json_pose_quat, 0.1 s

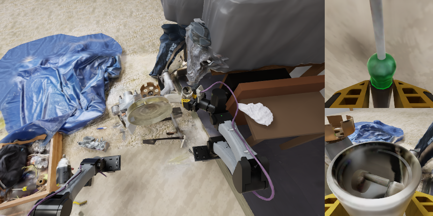R 260 -188 395, 67 69 -27, 71 -70 -5, 55. L -320 305 70, -7 -25 -97, 92 36 -16, 23. Camera -173 -31 1107, 47 -3 -88, -11 -99 -2
{"right": {"position": [0.260, -0.188, 0.395], "rotation": [0.252, -0.740, -0.291, -0.551], "gripper": 0.055}, "left": {"position": [-0.320, 0.305, 0.070], "rotation": [0.041, 0.551, 0.824, -0.125], "gripper": 0.023}}

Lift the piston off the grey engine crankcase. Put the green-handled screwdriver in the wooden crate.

{"right": {"position": [0.252, -0.188, 0.439], "rotation": [0.258, -0.719, -0.317, -0.562], "gripper": 0.014}, "left": {"position": [-0.322, 0.307, 0.074], "rotation": [0.035, 0.549, 0.826, -0.123], "gripper": 0.000}}
